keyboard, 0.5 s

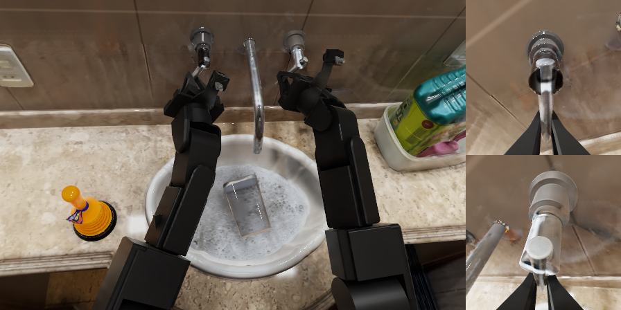R 163 533 481, -42 29 86, 84 48 24, 10. L -33 535 460, -13 8 99, 87 48 8, 10. Base. Camera 794, 9 88 47, 100 -10 0

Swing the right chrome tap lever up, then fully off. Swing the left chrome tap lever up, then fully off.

R> a16 r16 s1 k2 j27 x6 L> a19 r17 s1 k2 j28 x6
